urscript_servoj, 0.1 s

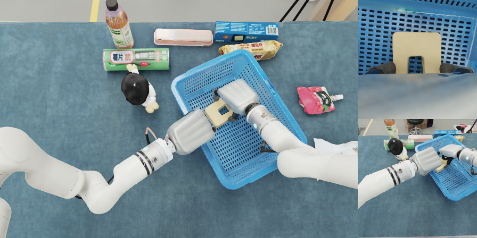R joints 47 -93 10 -72 -58 36 -30, 430 -158 22, -15 25 -96, 83 55 1, 55, tips -12 90 127, -27 140 144, -30 80 95, -44 83 74, -59 83 63. L joints -71 -107 3 -88 57 64 57, 334 -72 95, 13 -24 -96, 44 -85 27, 15, tips -3 99 113, 16 119 144, 25 82 91, 38 85 75, 54 87 61. Camera 167 -4 841, 27 -2 -96, 0 -100 2
servoj([0.8120, -1.6210, 0.1709, -1.2560, -1.0142, 0.6291, -0.5243]) # right
rq_move(122) # right
set_thumb([-0.012, 0.090, 0.127]) # right
set_index([-0.027, 0.140, 0.144]) # right
set_middle([-0.030, 0.080, 0.095]) # right
set_ring([-0.044, 0.083, 0.074]) # right
set_little([-0.059, 0.083, 0.063]) # right
servoj([-1.2361, -1.8627, 0.0544, -1.5370, 0.9984, 1.1245, 0.9963]) # left
rq_move(217) # left
set_thumb([-0.003, 0.099, 0.113]) # left
set_index([0.016, 0.119, 0.144]) # left
set_middle([0.025, 0.082, 0.091]) # left
set_ring([0.038, 0.085, 0.075]) # left
set_little([0.054, 0.087, 0.061]) # left

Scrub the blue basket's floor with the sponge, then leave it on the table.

servoj([0.7846, -1.5875, 0.1684, -1.1680, -1.1675, 0.5759, -0.3619]) # right
rq_move(237) # right
rq_move(255) # left
